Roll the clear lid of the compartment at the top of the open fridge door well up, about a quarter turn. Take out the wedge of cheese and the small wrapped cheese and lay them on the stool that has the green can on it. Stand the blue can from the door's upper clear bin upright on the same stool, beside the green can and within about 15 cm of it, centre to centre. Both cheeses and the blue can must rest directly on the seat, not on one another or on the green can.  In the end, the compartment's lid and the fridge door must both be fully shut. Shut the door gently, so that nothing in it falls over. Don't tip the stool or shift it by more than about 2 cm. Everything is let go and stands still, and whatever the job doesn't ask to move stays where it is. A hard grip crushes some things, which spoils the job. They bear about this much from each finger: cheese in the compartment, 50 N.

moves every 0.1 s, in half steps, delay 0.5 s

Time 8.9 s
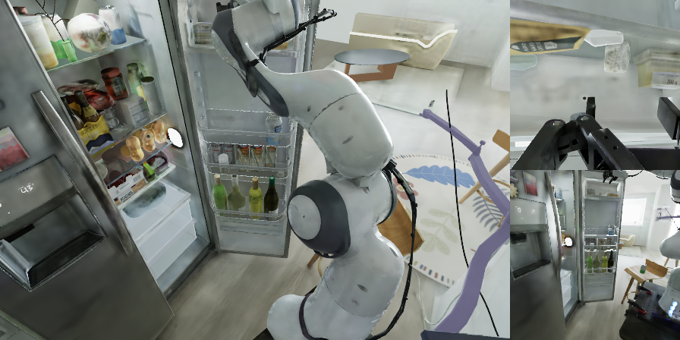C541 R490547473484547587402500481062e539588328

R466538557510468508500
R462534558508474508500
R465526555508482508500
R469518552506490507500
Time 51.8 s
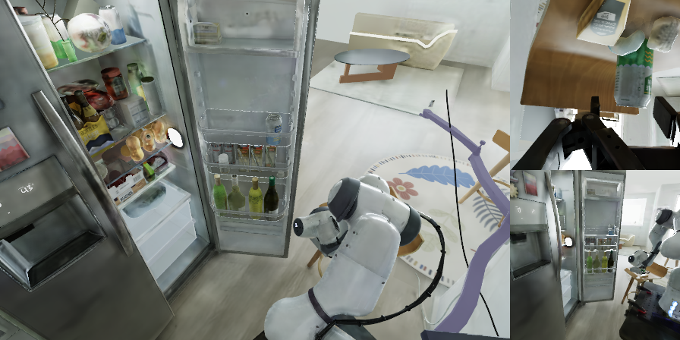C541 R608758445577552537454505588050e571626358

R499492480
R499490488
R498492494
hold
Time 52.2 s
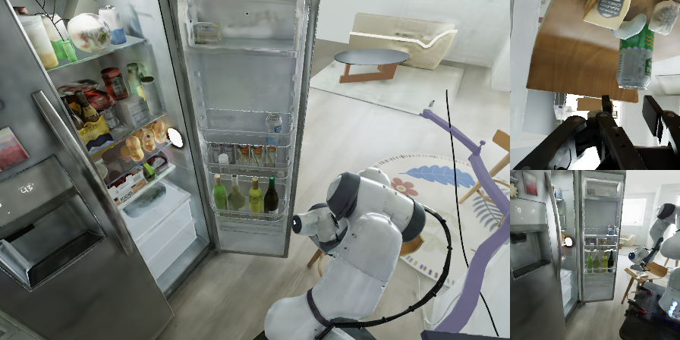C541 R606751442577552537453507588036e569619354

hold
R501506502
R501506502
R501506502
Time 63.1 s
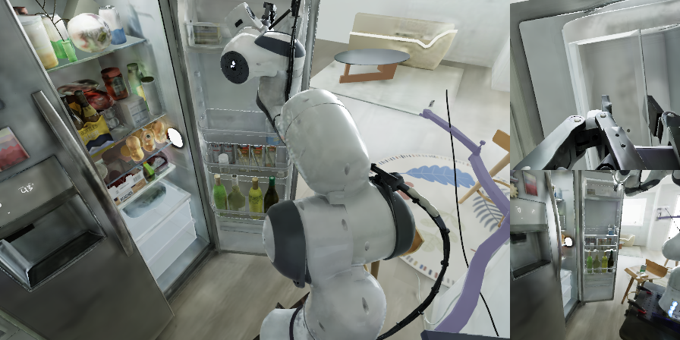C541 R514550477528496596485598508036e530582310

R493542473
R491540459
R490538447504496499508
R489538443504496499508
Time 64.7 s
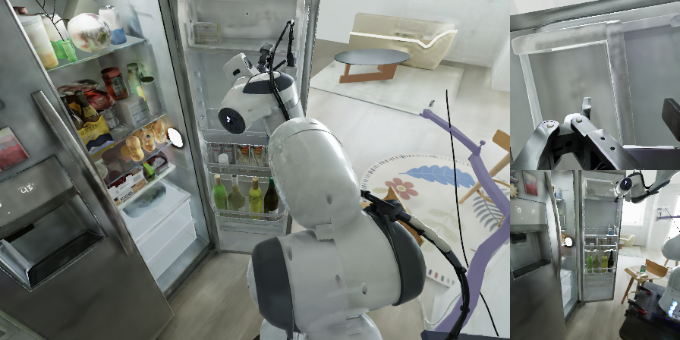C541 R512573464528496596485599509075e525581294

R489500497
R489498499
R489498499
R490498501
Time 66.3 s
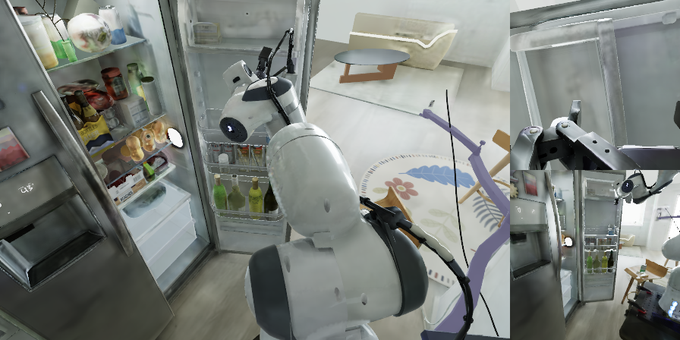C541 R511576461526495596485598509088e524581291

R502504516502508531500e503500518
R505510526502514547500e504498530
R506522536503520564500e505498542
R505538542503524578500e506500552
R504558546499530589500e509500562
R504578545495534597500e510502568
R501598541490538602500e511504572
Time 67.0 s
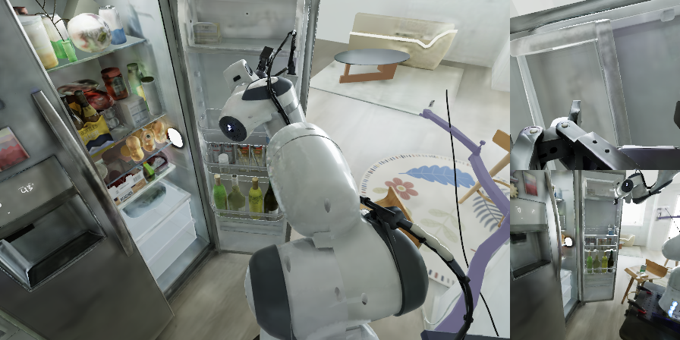C541 R511576461527496596478597510088e524581292

R494618533487542605500e510506574
R485632523483544604500e510508574
R474642511477546599500e509510572
R462646498471546593500e509510570
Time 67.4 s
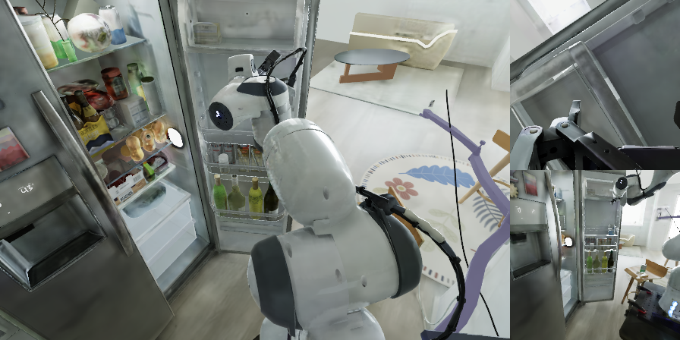C541 R513580465537507592444581517088e525581296

R451642488469544585500e508512566
R445632480469540575500e507512558
R443614474469534562500e506512552
R450592474472526549500e505510542
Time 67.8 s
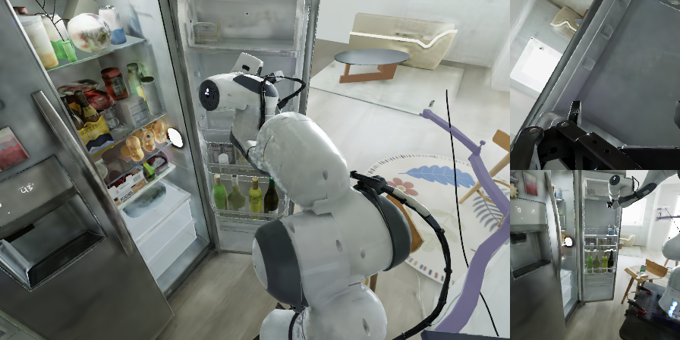C541 R513596469545533583415544528088e526581305

R461566478476518535500e505508532
R475540484483512521500e504506522
R488524487487508512500
R493516489489506507500
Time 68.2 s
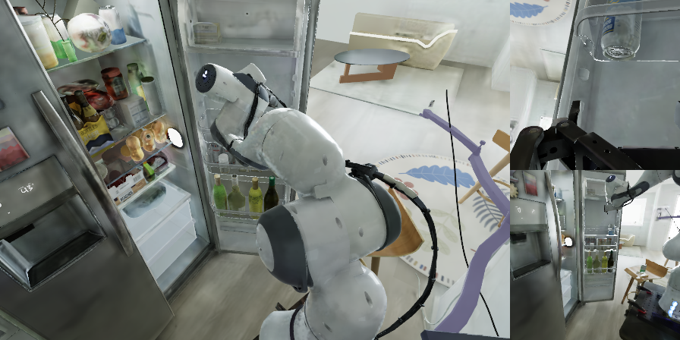C541 R508613468542557571410514542088e527582311

R495516489489504507500
R495514489489502507500
R495514489489502505500
R495512491491500505500
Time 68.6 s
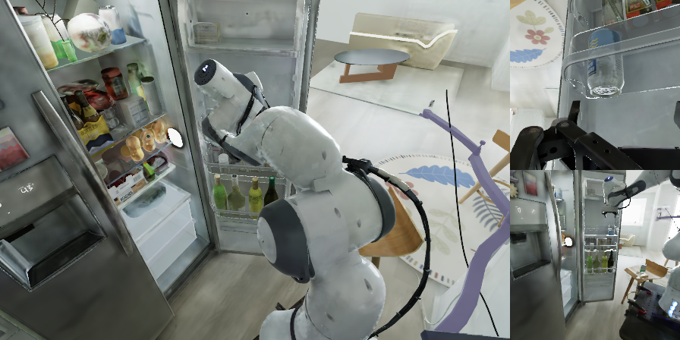C541 R502623465536571561413501550088e528583316

R496508495494498502500
R499504498
hold
hold
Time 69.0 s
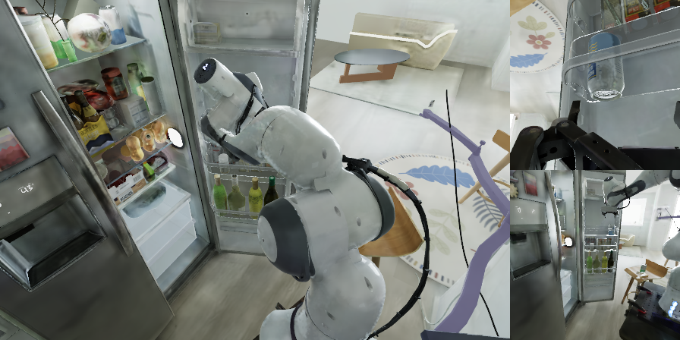C541 R502624465535572559414499552088e528583316

hold
hold
hold
R516514521498500501500
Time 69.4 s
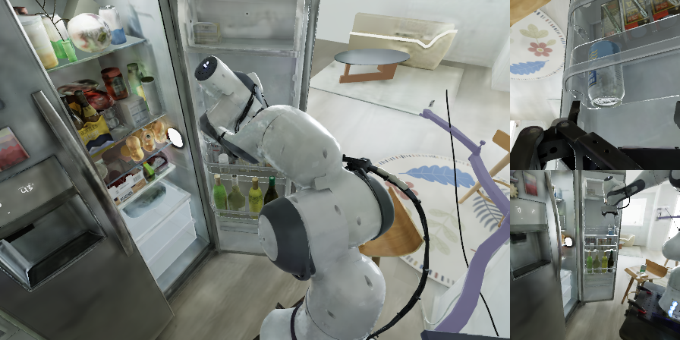C541 R502625464534574557415499552088e528584317

R530528542
R543542561496500501500
R550550578
R543540573500498500500
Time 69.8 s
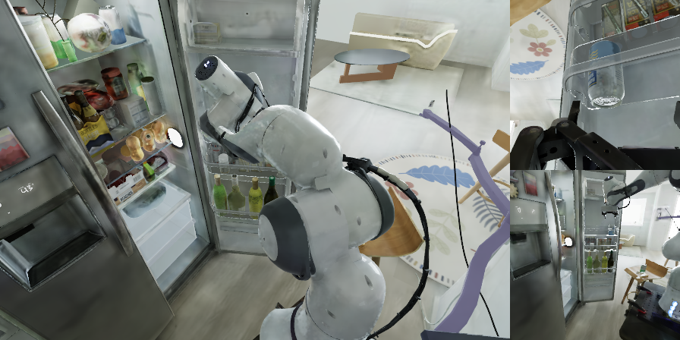C541 R502626464534575557414500551088e528584317

R542538580501498502500
R541536582
R534526572
R532534572504496499500
R532540572504494499500
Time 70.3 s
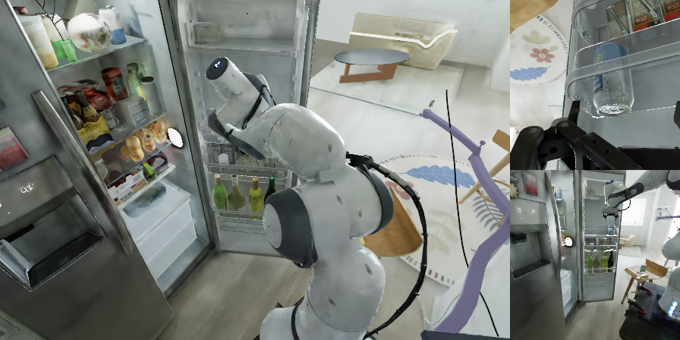C541 R508632470534577554415501552088e531585323

R527542569505494496500
R526546565507496496500
R520542557507496496500
R514536550507496496500
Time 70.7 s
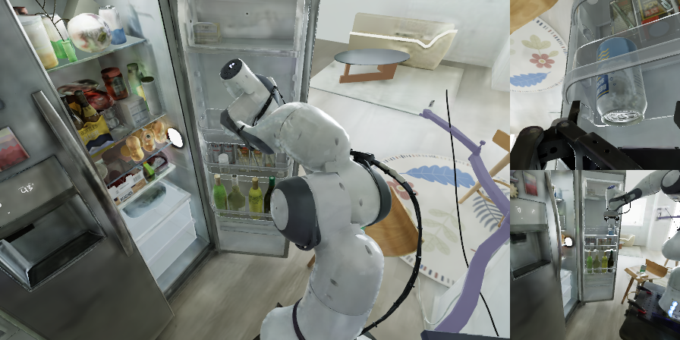C541 R514638478532579552415500553088e534589331

R509524541507498496500
R506516536509498495500
R499506527509498495460
R498500521509498495460
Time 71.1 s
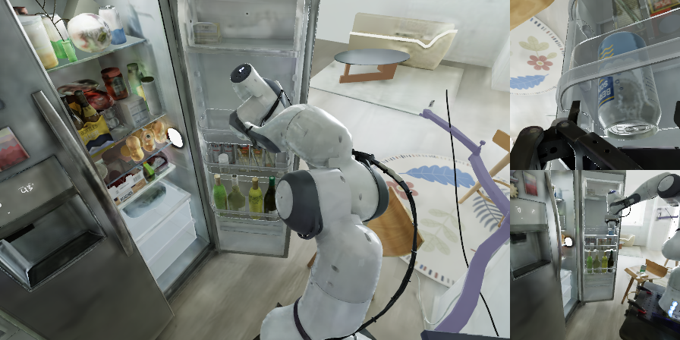C541 R519645485531580551415500552088e537593338

R495496518509498495460
R496494516509500495460
R498496515507500496460
R498496515507500496460
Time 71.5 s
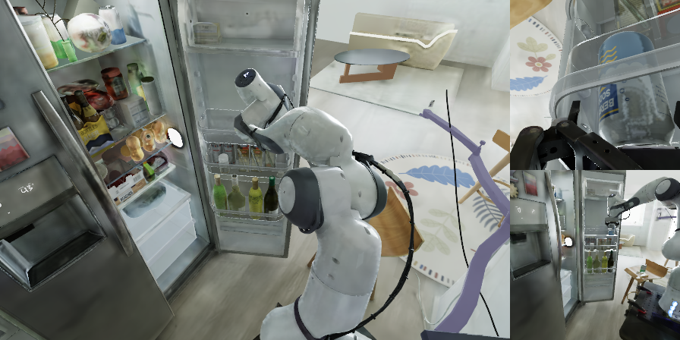C541 R521650489531580551414500552086e538595342

R497496513507500496460
R497496511505500496490
R498496507
R499498504
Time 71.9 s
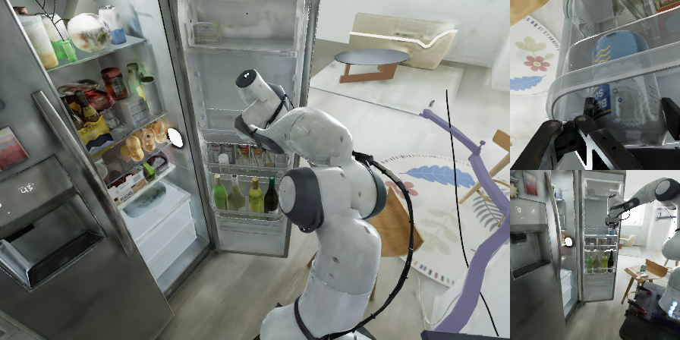C541 R521650490531580551414500551066e538596342

R499498502
R501474502
R501450504
R501426504
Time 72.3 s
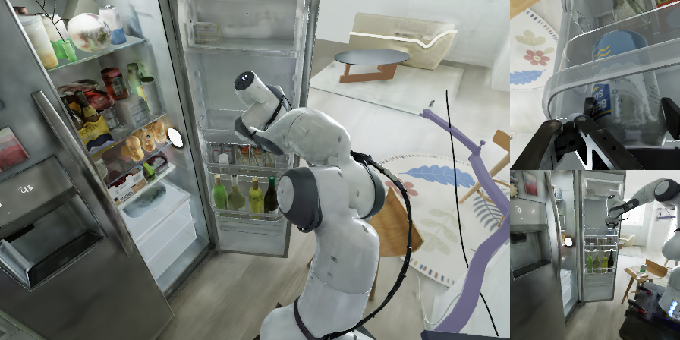C541 R521650491532578553414501551066e538596343

R502408501
R500396494
R497390490494498502490
R497410459492498502490
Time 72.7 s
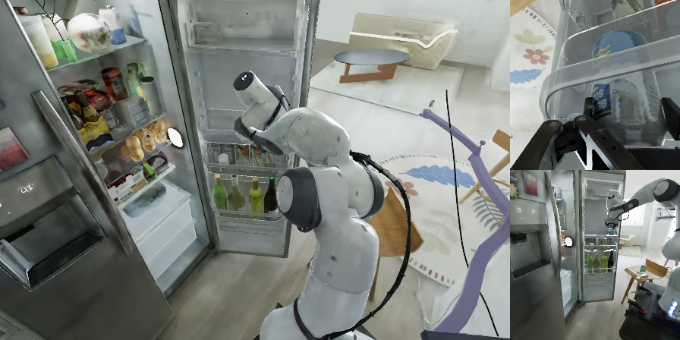C541 R521649492532578554414500551066e537596343

R500430432491496505490
R503454418490496503490
R518472398490496501490
R530486382491498498490
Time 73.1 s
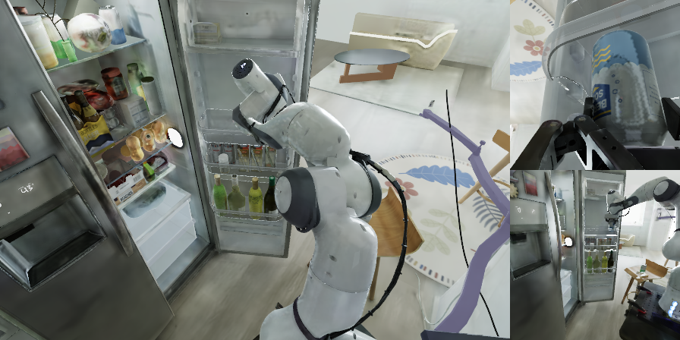C541 R522637494534576556415499552066e536596343

R538498374491498498490
R556506377493498496490
R570514386495498495490
R581520393495498495490
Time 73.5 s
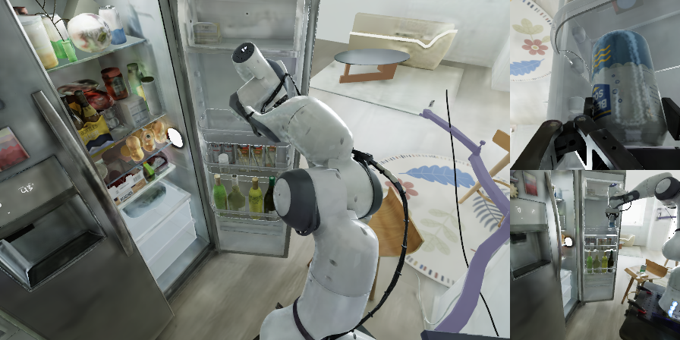C541 R521626490532576556414497552066e536594339

R562518415495498497490
R567520420
R568520423
R578520423
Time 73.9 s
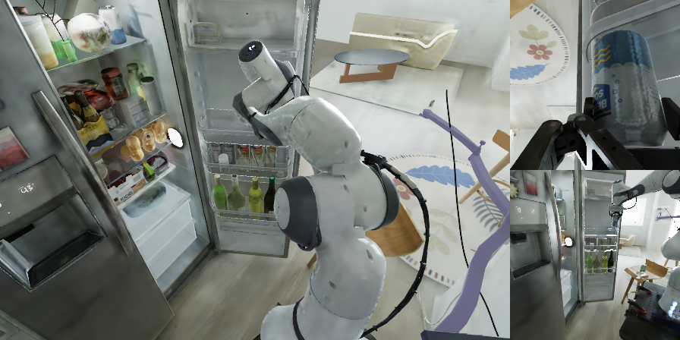C541 R526625479531578555415497552066e535587327

R563516433
R567514432497500497490
R566516430
R572518429
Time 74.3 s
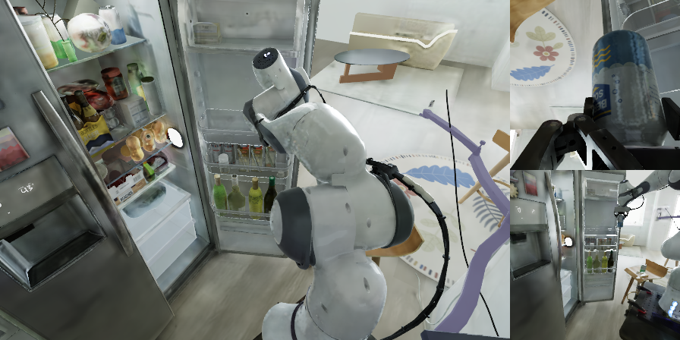C541 R536627471531578554415498552066e533583317

R559514436
R554512440496500499490
R543512445
R538510450
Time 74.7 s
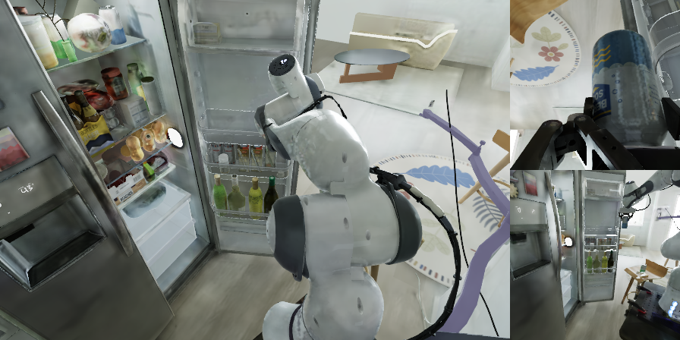C541 R546629465532578554415499552066e532582310

R535510453
R530508459
R524508460
R521506463
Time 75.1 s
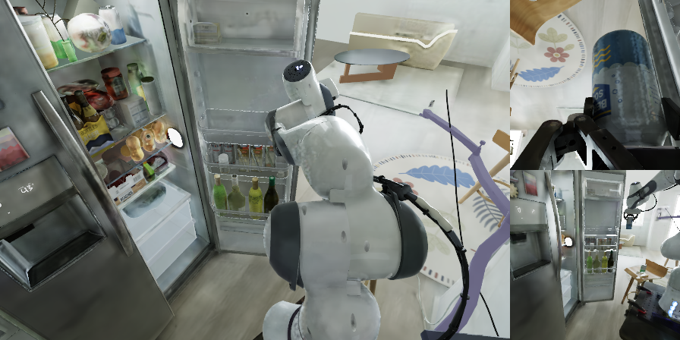C541 R556631459533578553415500553066e531581306

R519506464
R520506466
R520506466
R514504469
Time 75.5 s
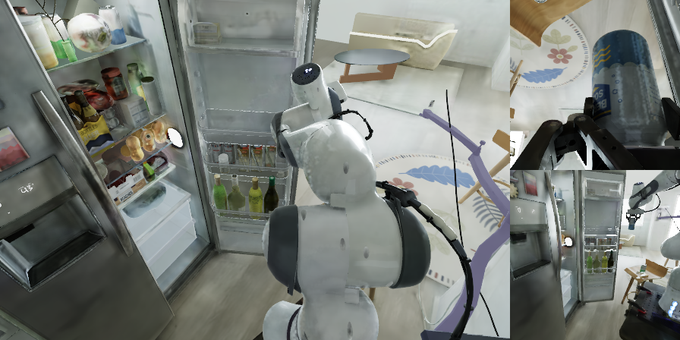C541 R561632456533578553415500553066e530581303

R509502473
R505502474
R502502477
R502502477
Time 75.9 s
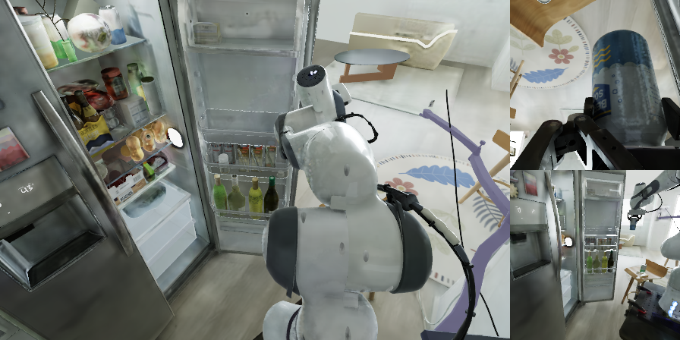C541 R563632455533578553415500553066e530581302

R502502477
R502500479
R502500483
R497500490
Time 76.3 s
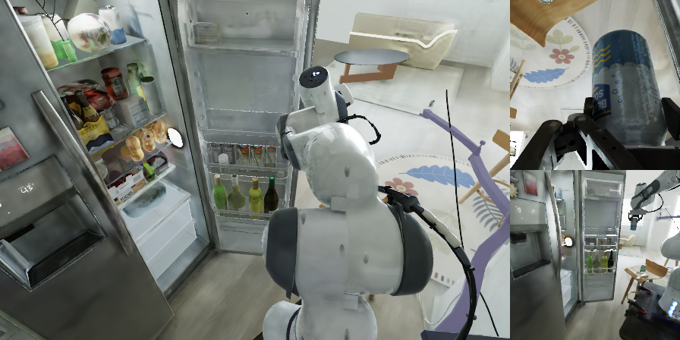C541 R564633454533578552415500553066e530581302

R496502499
R497502503
R500502506
R502500506
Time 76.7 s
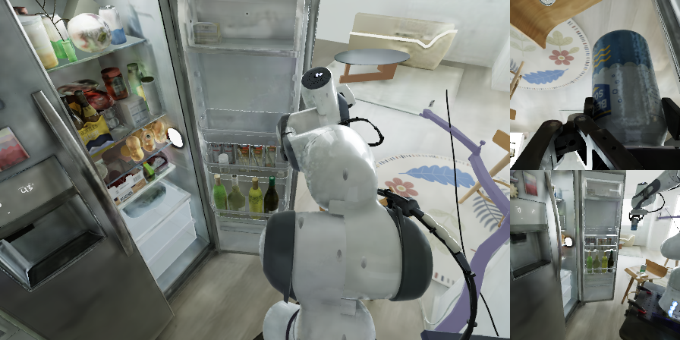C541 R565633452532579552415500552066e529581300

R502500506
R502500506
R500500506
R500500506
